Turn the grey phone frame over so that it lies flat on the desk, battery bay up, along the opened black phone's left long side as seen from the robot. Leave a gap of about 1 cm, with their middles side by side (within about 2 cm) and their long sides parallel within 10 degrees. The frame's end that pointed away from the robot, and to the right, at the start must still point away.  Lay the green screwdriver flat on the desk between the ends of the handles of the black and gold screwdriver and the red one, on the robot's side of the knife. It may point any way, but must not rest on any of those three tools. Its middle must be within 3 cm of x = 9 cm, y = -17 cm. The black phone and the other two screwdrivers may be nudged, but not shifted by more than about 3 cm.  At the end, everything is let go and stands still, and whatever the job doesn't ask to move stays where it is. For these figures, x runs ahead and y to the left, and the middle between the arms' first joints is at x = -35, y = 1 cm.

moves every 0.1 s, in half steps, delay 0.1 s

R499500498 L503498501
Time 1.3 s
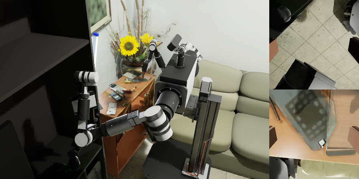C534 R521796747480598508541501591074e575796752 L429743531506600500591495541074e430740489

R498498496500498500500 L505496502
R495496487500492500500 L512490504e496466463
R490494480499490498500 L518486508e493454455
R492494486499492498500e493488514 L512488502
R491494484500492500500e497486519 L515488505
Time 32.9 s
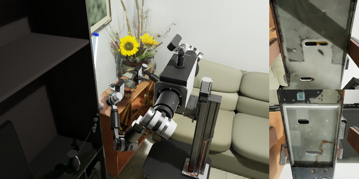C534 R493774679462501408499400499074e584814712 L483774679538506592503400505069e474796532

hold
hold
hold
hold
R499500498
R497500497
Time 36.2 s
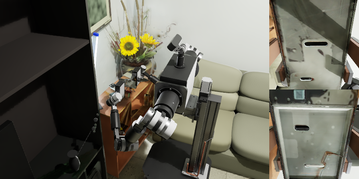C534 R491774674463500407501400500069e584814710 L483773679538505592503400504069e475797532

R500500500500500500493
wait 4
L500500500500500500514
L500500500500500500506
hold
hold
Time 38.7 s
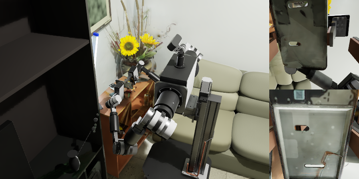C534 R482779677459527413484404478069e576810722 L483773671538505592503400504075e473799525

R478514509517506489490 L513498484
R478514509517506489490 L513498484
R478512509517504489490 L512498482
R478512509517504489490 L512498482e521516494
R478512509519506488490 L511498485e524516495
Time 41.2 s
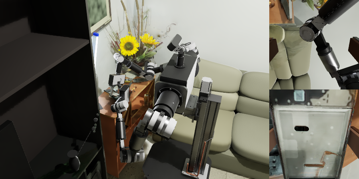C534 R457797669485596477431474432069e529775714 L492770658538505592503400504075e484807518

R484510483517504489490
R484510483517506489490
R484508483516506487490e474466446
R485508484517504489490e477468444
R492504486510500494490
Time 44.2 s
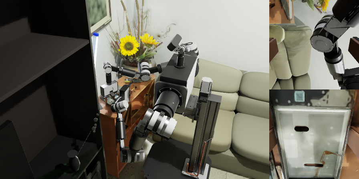C534 R449809662500600500425500434069e521764693 L492770658538505592503400504075e484807518

hold
hold
hold
hold
R500500500502500499514
R500500500502500499506
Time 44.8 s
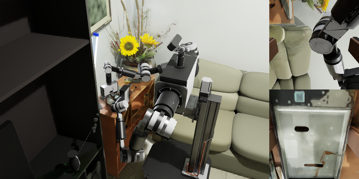C534 R449809662500600500425500434073e521765692 L492770658538505592503400504075e484807518

hold
hold
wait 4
R500492500
R500482500
R504460500
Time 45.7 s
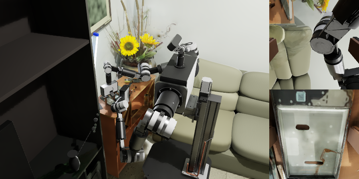C534 R449807662500600501425501434074e521764692 L492770658538505592503400504075e484807518

R510442503
R513440506
R517440506
R512458504
R506476504
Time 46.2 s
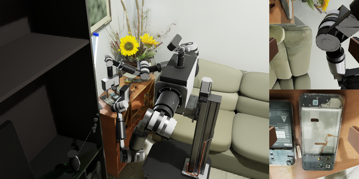C534 R453792664500600501425501434074e519760693 L492770658538505592503400504075e484807518

R503490503
hold
hold
hold
hold
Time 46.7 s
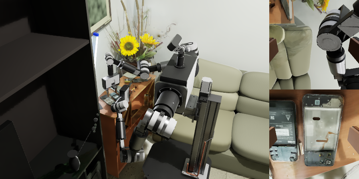C534 R453791664500600501425501434074e519760693 L492770658538505592503400504075e484807518

hold
hold
hold
hold
hold
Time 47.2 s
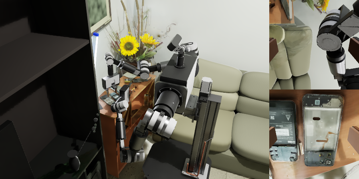C534 R453791664500600501425501434074e519760693 L492770658538505592503400504075e484807518

hold
hold
hold
hold
hold
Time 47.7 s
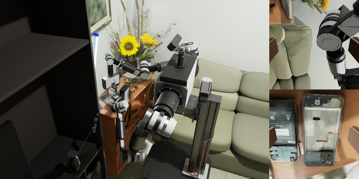C534 R453791664500600501425501434074e519760693 L492770658538505592503400504075e484807518

done
